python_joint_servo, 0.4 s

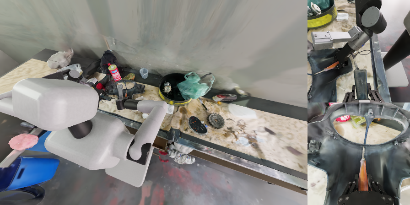R joints 69 7 -106 -93 105 5 -62, 430 153 35, 64 33 -69, 46 -89 1, 25. L joints -51 93 65 -110 -40 5 -68, 309 262 149, 2 -63 -78, -100 -3 0, 32. Camera -21 -293 850, 50 16 -85, 31 -95 0
right.servo_j([1.198, 0.117, -1.851, -1.615, 1.835, 0.080, -1.077])
right.gripper.move(0.025)
left.servo_j([-0.898, 1.628, 1.136, -1.911, -0.701, 0.091, -1.195])
left.gripper.move(0.032)

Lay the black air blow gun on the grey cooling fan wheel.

right.servo_j([1.178, 0.103, -1.865, -1.587, 1.821, 0.064, -1.072])
right.gripper.move(0.040)
left.gripper.move(0.000)
